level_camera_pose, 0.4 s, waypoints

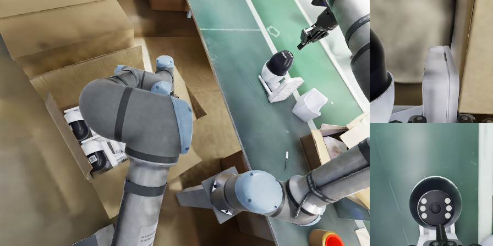R 626 489 608, -1 100 0, 97 1 24, 0. L 132 934 449, 20 93 -29, 82 0 57, 25. Camera 727, 22 90 38, 97 -24 0
R657622402499600500597501524000 L533734362520593471582500557025

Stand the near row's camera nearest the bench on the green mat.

L533732363520594471582500557000
